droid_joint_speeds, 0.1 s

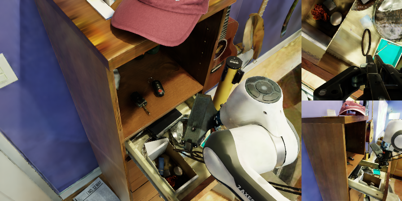R joints -19 -32 10 -143 9 120 127, 421 -47 9, 13 2 -99, 62 -79 7, 4. Camera 220 293 764, 48 -30 -83, -53 -85 1

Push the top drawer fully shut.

[0.02, -0.48, -0.12, -0.29, -0.02, -0.22, -0.09, 1.00]
